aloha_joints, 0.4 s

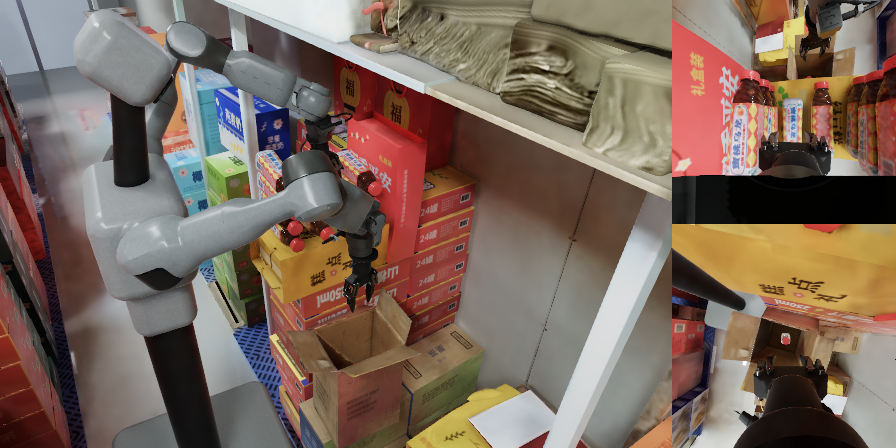R joints 59 64 -116 92 50 -20 -50, 492 -160 477, 0 0 -100, 96 29 0, 62. L joints 97 78 -55 -87 -79 26 51, 534 131 684, 16 -6 -99, -98 -9 -15, 66. Camera -7 -1054 1428, 36 75 -55, 90 -43 0
[1.692, 1.367, -0.965, -1.521, -1.374, 0.458, 0.885, 0.74, 1.025, 1.120, -2.033, 1.606, 0.867, -0.356, -0.869, 0.69]

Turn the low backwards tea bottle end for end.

[1.702, 1.364, -0.964, -1.527, -1.377, 0.458, 0.870, 0.74, 1.025, 1.120, -2.033, 1.606, 0.867, -0.356, -0.869, 0.69]
